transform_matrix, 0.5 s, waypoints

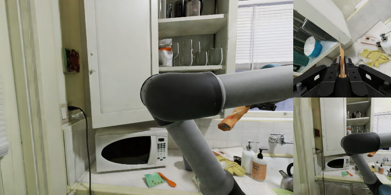R 380 208 456, 33 81 -49, 47 -59 -66, 8. Camera -415 -144 577, 52 85 -11, 85 -52 -2
matrix: 0.820 0.468 0.329 0.380 0.015 -0.592 0.806 0.208 0.572 -0.656 -0.492 0.456; gripper: 0.008

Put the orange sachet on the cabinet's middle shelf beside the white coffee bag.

matrix: 0.572 0.651 0.498 0.290 0.096 -0.657 0.748 0.281 0.814 -0.380 -0.439 0.628; gripper: 0.000
